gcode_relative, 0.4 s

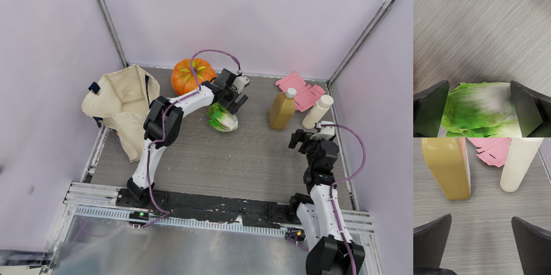R 287 -332 148, 97 -6 -25, -6 -100 1, 87. L 463 -23 96, 51 -45 -73, -70 -71 -5, 87. Camera -196 45 929, 49 3 -87, 9 -100 2

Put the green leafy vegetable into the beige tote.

T1 G91 G1 X0.0 Y0.0 Z0.0 A0.0 B0.0 C0.0 S87.4
T2 G91 G1 X-13.0 Y5.6 Z-12.3 A-0.4 B0.0 C-2.0 S87.6
